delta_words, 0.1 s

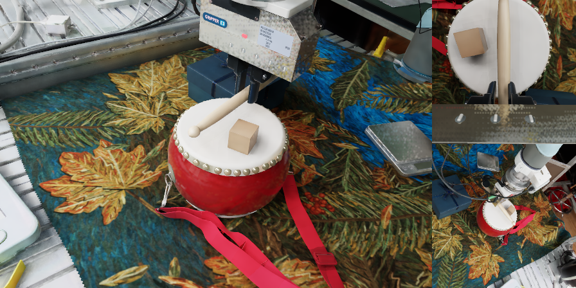R 60 291 433, 0 100 0, -78 0 63, 15. Camera 445, 4 67 74, 100 -6 0

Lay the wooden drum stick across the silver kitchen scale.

R up 27 tipaway 0 close 11
